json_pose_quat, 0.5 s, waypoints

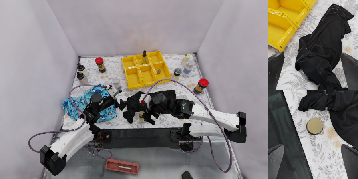R 99 -40 191, 24 70 -67, 95 -33 0, 90. L 206 99 214, 58 -80 -14, -81 -59 2, 90. Camera -188 19 949, 51 2 -86, -1 -100 -3
{"right": {"position": [0.099, -0.040, 0.191], "rotation": [0.235, -0.745, -0.531, -0.328], "gripper": 0.090}, "left": {"position": [0.206, 0.099, 0.214], "rotation": [0.305, 0.677, -0.334, 0.581], "gripper": 0.090}}

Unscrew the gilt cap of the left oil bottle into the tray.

{"right": {"position": [0.106, -0.032, 0.189], "rotation": [0.235, -0.751, -0.512, -0.344]}, "left": {"position": [0.217, 0.075, 0.220], "rotation": [0.337, 0.623, -0.345, 0.616], "gripper": 0.091}}
